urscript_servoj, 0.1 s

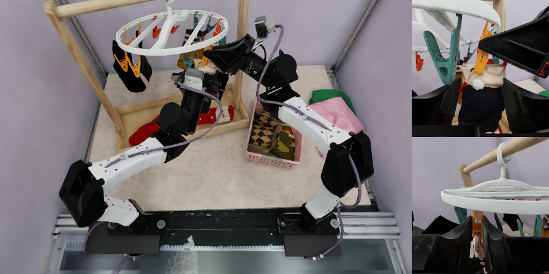R joints 29 96 81 46 -33 38, 380 25 468, 38 82 43, 91 -25 -33, 18. L joints -48 80 57 47 -28 14, 366 46 409, 90 -26 35, -27 -96 -2, 70. Camera -158 16 955, 48 4 -88, 0 -100 -4
servoj([0.5040, 1.6680, 1.4146, 0.7942, -0.5766, 0.6658]) # right
rq_move(204) # right
servoj([-0.8298, 1.3902, 1.0034, 0.8151, -0.4917, 0.2448]) # left
rq_move(49) # left

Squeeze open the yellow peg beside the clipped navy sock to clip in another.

servoj([0.5000, 1.6769, 1.4243, 0.7904, -0.6000, 0.6654]) # right
rq_move(255) # right
servoj([-0.8386, 1.3836, 0.9973, 0.8434, -0.5001, 0.2611]) # left
rq_move(78) # left
